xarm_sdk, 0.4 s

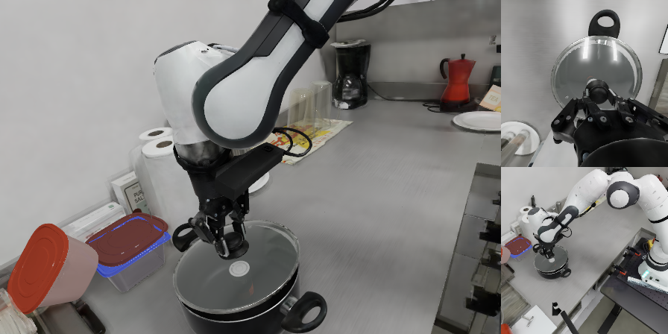R 588 314 162, -10 0 -99, -3 100 0, 46. Camera 258 596 529, 60 -66 -45, -78 -62 -13
arm.set_servo_cartesian([587.8, 313.9, 161.6, 179.9, -5.9, -178.0])
arm.set_gripper_position(450)

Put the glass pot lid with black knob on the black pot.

arm.set_servo_cartesian([593.9, 313.4, 145.1, 180.0, 0.6, -178.0])
arm.set_gripper_position(63)
